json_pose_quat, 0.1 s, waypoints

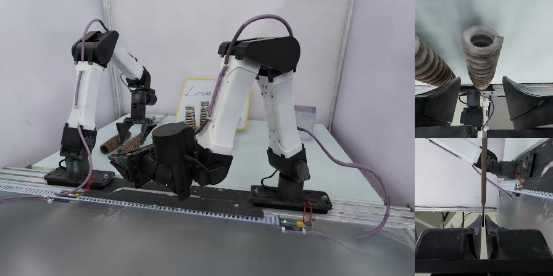R -118 101 153, 58 81 -3, 5 -7 -100, 4. L 252 254 42, -27 1 -96, -3 -100 0, 74. Camera -598 -197 403, 92 17 -36, 18 -98 0
{"right": {"position": [-0.118, 0.101, 0.153], "rotation": [0.654, -0.691, 0.192, -0.240], "gripper": 0.004}, "left": {"position": [0.252, 0.254, 0.042], "rotation": [0.004, -0.991, 0.013, 0.137], "gripper": 0.074}}

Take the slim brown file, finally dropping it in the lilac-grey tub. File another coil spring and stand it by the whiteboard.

{"right": {"rotation": [0.653, -0.693, 0.189, -0.242], "gripper": 0.000}, "left": {"position": [0.249, 0.255, 0.026], "rotation": [0.002, -0.990, 0.027, 0.137]}}
